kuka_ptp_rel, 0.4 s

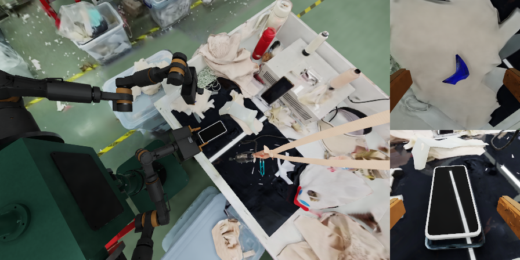R joints 112 -120 31 79 -54 -92 -117, 472 -62 529, 86 -18 -47, -20 -98 -1, 72. L joints -138 -109 126 -72 -17 110 -1, 574 128 527, 13 -12 -98, -71 -70 0, 72. Camera 368 -141 1228, 14 17 -98, 79 -62 0

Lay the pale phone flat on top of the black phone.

END
